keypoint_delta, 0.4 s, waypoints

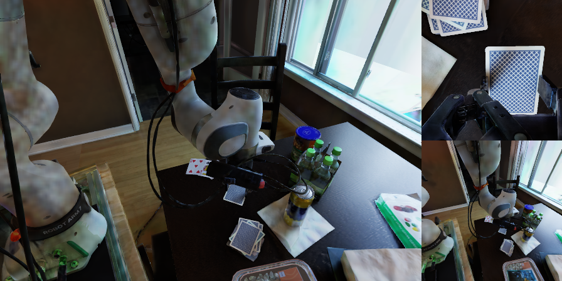R 65 562 439, -1 100 1, -92 -1 39, 59. Camera 624, -2 63 78, 100 3 0

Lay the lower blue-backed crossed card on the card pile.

R510500391454499501546501495
